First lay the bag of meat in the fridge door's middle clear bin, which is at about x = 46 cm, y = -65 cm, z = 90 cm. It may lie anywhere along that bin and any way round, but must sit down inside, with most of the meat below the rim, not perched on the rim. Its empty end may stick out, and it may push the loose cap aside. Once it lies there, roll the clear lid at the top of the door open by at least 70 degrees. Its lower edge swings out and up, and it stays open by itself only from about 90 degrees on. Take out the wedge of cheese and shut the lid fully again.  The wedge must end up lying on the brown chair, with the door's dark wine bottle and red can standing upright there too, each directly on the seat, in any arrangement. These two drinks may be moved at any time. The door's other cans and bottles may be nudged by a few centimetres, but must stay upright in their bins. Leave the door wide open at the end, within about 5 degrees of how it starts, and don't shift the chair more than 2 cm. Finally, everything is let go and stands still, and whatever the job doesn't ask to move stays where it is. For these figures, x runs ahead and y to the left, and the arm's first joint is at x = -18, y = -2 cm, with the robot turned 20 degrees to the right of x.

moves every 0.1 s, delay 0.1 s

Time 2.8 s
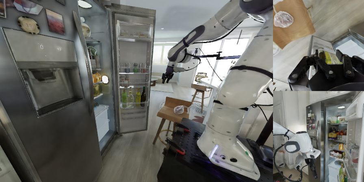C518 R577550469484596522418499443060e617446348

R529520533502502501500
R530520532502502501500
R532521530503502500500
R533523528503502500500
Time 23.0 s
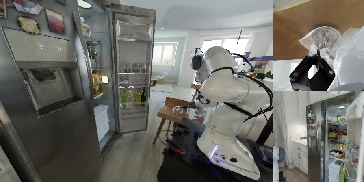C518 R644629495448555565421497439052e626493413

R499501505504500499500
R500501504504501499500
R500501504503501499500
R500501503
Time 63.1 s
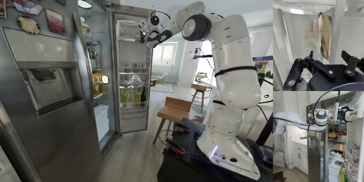C518 R509433531474508596503600492088e583458378

R500502504
R502507503
R502511502
R502513502
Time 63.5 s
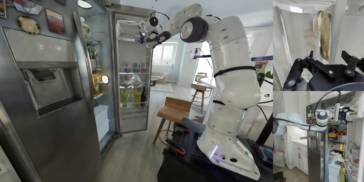C518 R509434532475508596503600493088e582460380

R501513500
R501513499
R501513497
R502514497
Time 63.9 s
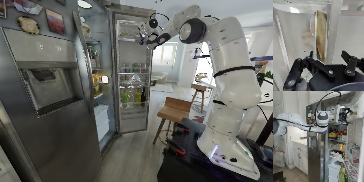C518 R509436533475507597503600493088e581460380

R502513496
R503510496
R503508496
R503507496
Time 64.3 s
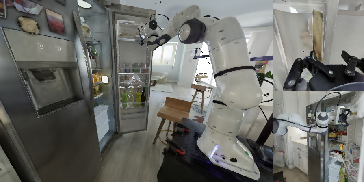C518 R509438533475507597503600493088e580460380

R503507496
R502507496
R503506496
R503503496
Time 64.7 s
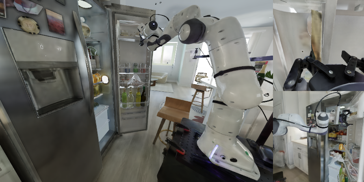C518 R509438533475507597504600493088e580460380

R503503497
R502503497
R502503498
R501503499
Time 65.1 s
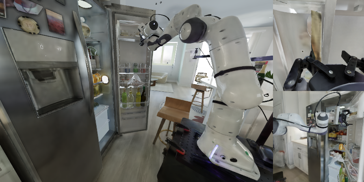C518 R509439533475508596503600493088e581459379

R500503500
R500503501
R500503501
R500503501
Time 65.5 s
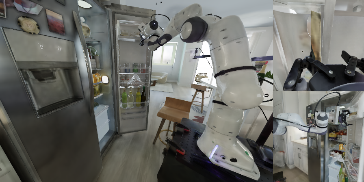C518 R510439532475508596503600493088e581459378

R501502499
R502502496
R503502493
R504503492
R503503494
R501503496
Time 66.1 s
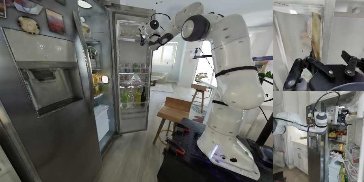C518 R511439530475508596504600493088e582458377

R500503498
R499503500
R499497500
R499490501
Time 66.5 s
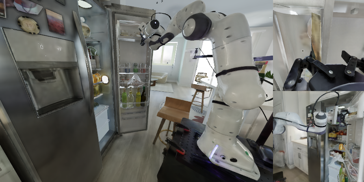C518 R511439530475508596504600492088e583457376

R499484501
R499479501
R500474502
R501470502
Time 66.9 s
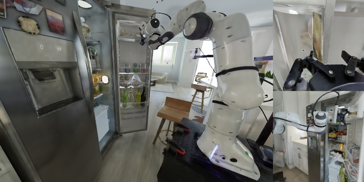C518 R510437529474510596504600491088e584457376

R501474504
R501479505
R504483504
R508485501
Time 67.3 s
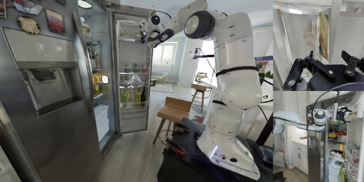C518 R510434528474510596504600491088e585456375

R510485499
R512486498
R512488497
R512489496
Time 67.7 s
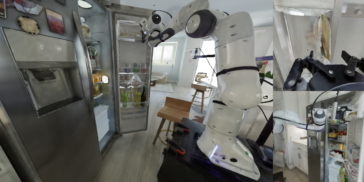C518 R512432527474509596503600491088e586455374

R511490495
R510490494
R508491495
R506491497
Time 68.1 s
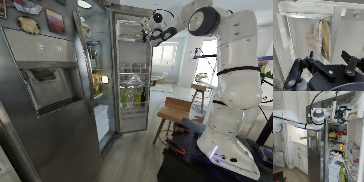C518 R515431526474510596504600491088e587454373

R504491499
R502491500
R502490501
R502490501
